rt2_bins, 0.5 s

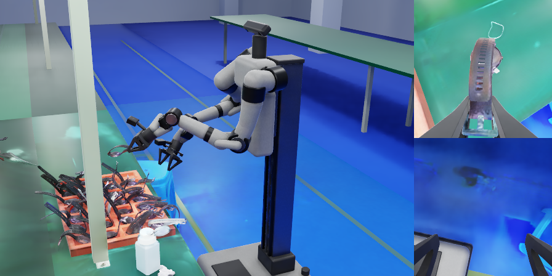R 367 -287 -85, 56 13 -82, 21 -98 -2, 89. L 561 -111 91, 68 -38 -63, -49 -87 -1, 20. Base. Camera 930 1780 834, -33 -88 -34, -94 35 0

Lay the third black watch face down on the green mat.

0 128 128 128 128 128 128 2 135 94 98 130 126 125 255 128 128 128
